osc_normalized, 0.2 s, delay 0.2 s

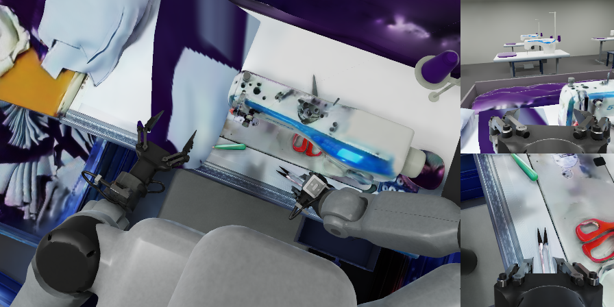R 297 -109 42, 20 29 -94, 95 -29 11, 33. L 296 214 254, 95 -16 -25, -17 -98 -3, 89. Camera 110 12 1340, 15 6 -99, 37 -93 0

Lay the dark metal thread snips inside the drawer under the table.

[0.022, 0.003, -0.039, -0.016, -0.054, 0.083, 0.26, 0.000, 0.000, 0.000, 0.000, 0.000, 0.000, -1.00]
